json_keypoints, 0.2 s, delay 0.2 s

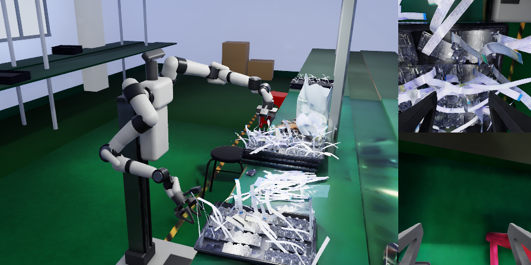R 379 -306 -52, 75 -12 -65, 3 -98 21, 89. L 558 247 228, -9 0 -100, -100 -2 9, 54. Base. Camera 879 -1576 846, -33 88 -34, 93 36 0
{"right": {"points": [289.8, -291.5, 26.2, 377.9, -252.9, -64.0, 380.9, -359.7, -40.5]}, "left": {"points": [568.1, 247.4, 347.6, 521.0, 246.7, 231.2, 594.7, 248.0, 224.8]}, "base": [0.0, 0.0, 0.000]}

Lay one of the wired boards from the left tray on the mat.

{"right": {"points": [289.7, -291.5, 26.0, 377.9, -253.0, -64.1, 380.8, -359.6, -40.6]}, "left": {"points": [568.2, 247.4, 347.6, 520.9, 246.7, 231.2, 595.0, 248.0, 224.8]}, "base": [7.9, -0.9, 0.000]}
